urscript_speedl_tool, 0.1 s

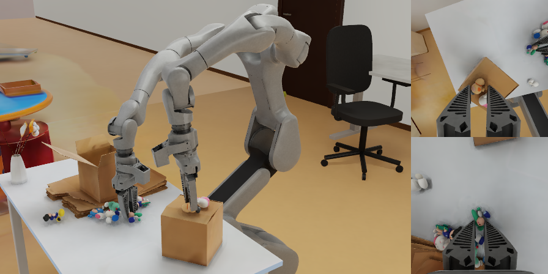R -280 874 1570, 1 100 1, -51 1 -86, 25. L -46 702 1335, 10 99 2, -33 2 95, 50. Base. Camera 897, 0 34 94, 100 0 0

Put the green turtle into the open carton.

speedl(in_tool([-0.005, -0.022, -0.207, 0.01, 0.05, -0.01]), a=5) # right
rq_move(213) # right
speedl(in_tool([0.040, 0.001, -0.165, 0.16, 0.15, 0.66]), a=5) # left
rq_move(147) # left
set_base([0.000, 0.000, 0.00])
